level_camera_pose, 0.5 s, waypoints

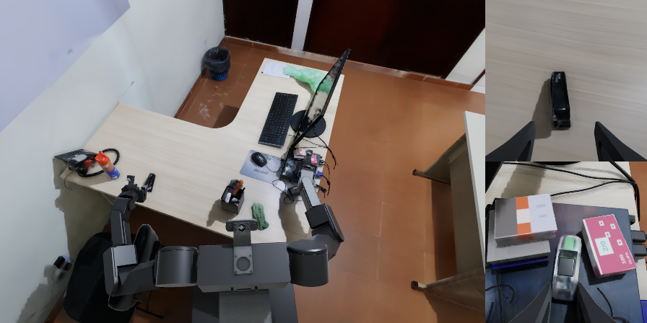R 331 1272 797, 18 67 72, 97 1 -24, 22. L -504 1207 635, 11 56 82, 99 -1 -13, 52. Camera 1321, 0 84 54, 100 1 0
R583818449518567572597501476022 L374802409511556582599499487052

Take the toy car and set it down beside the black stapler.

R584813448517567572597500476016 L378801410515556582598499483053
